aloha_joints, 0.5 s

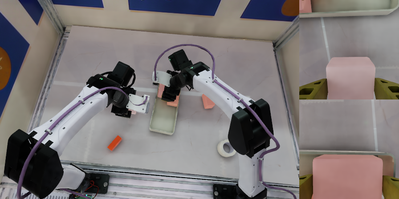R joints 32 130 105 -45 -14 -49, 417 6 44, 15 38 -91, 99 -11 12, 73. L joints -23 92 69 -53 10 75, 297 147 105, 15 -24 -96, -98 12 -18, 52. Camera 40 59 802, 38 2 -92, 8 -100 1
[-0.402, 1.604, 1.206, -0.927, 0.169, 1.306, 0.56, 0.563, 2.266, 1.831, -0.784, -0.238, -0.861, 0.78]

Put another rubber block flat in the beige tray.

[-0.402, 1.604, 1.206, -0.927, 0.169, 1.306, 0.42, 0.559, 2.260, 1.828, -0.778, -0.234, -0.864, 0.64]
